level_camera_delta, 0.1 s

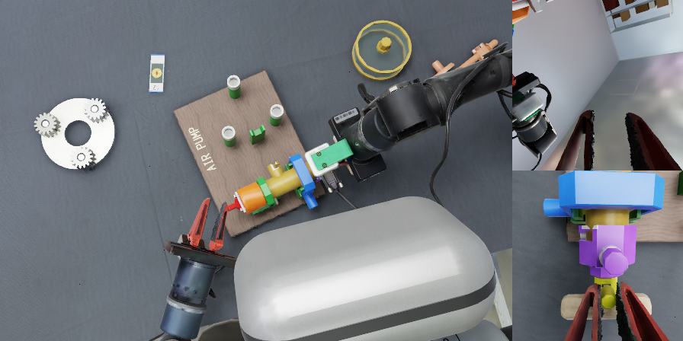R 143 923 190, -25 97 -5, -43 -7 90, 9. L -61 855 94, 28 -11 95, -90 -38 22, 21. Camera 1037, 0 98 17, 100 0 0

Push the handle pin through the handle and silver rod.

R500504500500499499491 L500500500500500500501
